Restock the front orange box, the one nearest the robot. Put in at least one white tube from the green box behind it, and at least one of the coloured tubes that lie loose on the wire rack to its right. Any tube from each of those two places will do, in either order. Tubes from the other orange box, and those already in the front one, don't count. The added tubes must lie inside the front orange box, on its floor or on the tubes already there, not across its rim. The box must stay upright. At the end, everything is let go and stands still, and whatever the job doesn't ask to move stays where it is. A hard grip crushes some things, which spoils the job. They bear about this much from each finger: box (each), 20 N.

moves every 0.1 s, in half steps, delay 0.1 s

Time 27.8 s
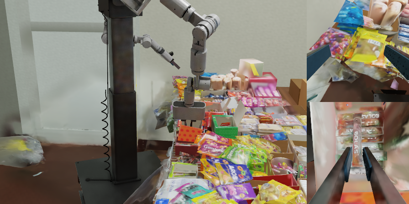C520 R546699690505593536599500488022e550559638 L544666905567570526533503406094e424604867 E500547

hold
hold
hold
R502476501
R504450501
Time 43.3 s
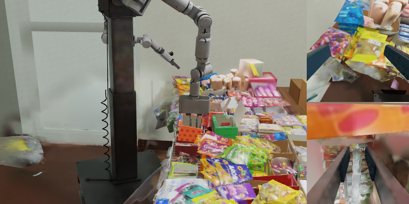C520 R555701708503598519599499486026e560552684 L544666905567570526533503406094e424604867 E500547

R500446500
R503422499e529436442
R504404499e528420438
R500400487500504500514
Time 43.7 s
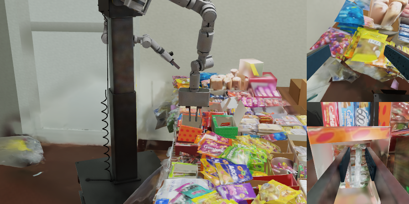C520 R554686708503598519599500487026e564541675 L544666905567570526533503406094e424604867 E500547

R489402475500500500514
R487404469500500500528
R485410462500500500523
R482418463500500500530
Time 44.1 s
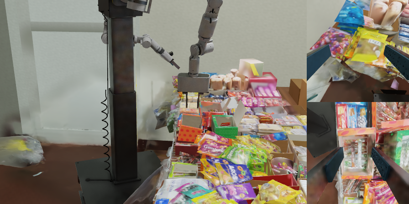C520 R551665702502598519599501487061e567525663 L544666905567570526533503406094e424604867 E500547

R485428468501502498518
R493460481501502498508
R502492494
hold
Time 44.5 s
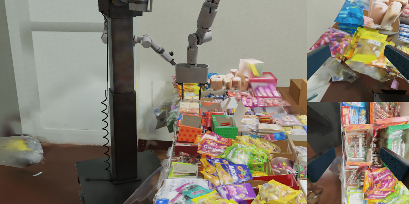C520 R549656698503598520599500486079e566517655 L544666905567570526533503406094e424604867 E500547

hold
hold
hold
hold
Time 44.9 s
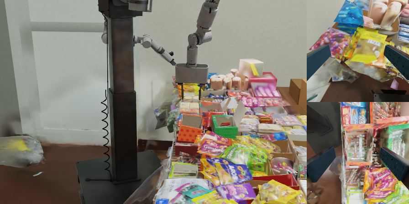C520 R549656698503598520599500486079e566517655 L544666905567570526533503406094e424604867 E500547

hold
hold
hold
hold
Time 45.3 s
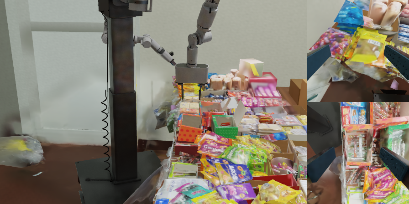C520 R549656698503598520599500486079e566517655 L544666905567570526533503406094e424604867 E500547

hold
hold
hold
hold
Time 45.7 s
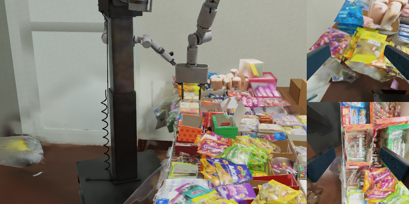C520 R549656698503598520599500486079e566517655 L544666905567570526533503406094e424604867 E500547

done
